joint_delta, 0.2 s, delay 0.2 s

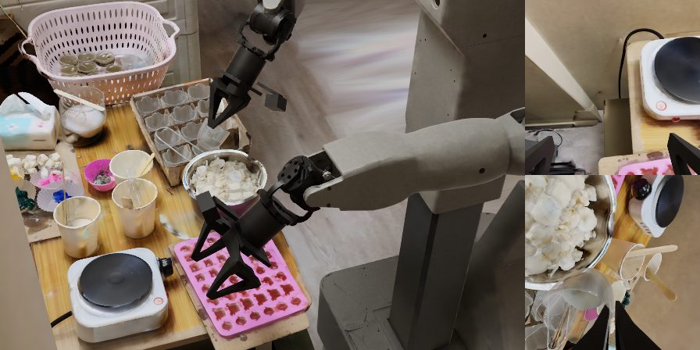R joints -24 -46 67 111 51 -28 34, 490 -57 181, 64 33 -69, 55 44 71, 5. L joints -5 8 -1 -98 0 41 0, 599 278 166, 78 7 -62, -2 -99 -14, 89. Torso joints -73. Base. Head -9 58. Camera 793 1135 1173, -23 -70 -68, -95 32 0

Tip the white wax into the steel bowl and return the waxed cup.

R556535485461528464321495 B500500500
